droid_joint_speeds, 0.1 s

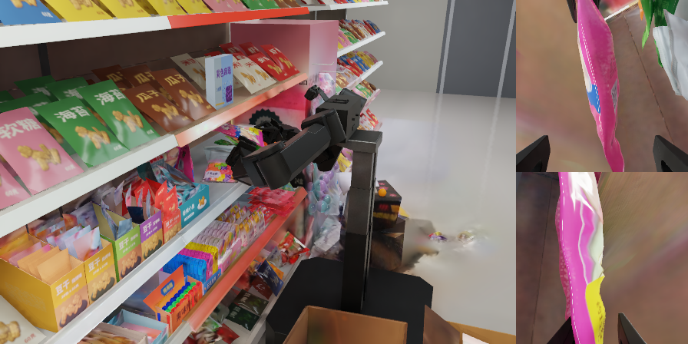R joints -24 29 41 -135 62 21 1, 327 9 141, 49 83 27, -37 -7 92, 25. L joints 66 -85 -96 124 -50 35 1, 311 202 134, 48 -87 13, 47 13 -87, 69. Camera -393 1723 644, 36 -87 -34, -92 -38 0

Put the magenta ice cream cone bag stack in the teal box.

[0.00, -0.02, 0.02, 0.00, 0.01, 0.00, 0.01, 1.00, 0.00, 0.14, 0.00, 0.01, 0.05, -0.03, -0.03, 0.30]
